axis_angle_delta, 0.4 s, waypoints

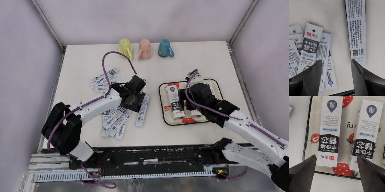R 244 -167 150, 71 19 -67, 22 -98 -4, 73. L 245 99 84, 34 -12 -93, -38 -92 -2, 48. Camera -115 39 907, 46 0 -89, -3 -100 -1

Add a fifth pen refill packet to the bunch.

right position: -0.5 2.4 -5.2; rotation: -0.29 0.91 -0.29 16.3; gripper: 7.3
left position: -0.5 7.1 -2.6; rotation: 0.09 0.05 -0.99 18.4; gripper: 4.9
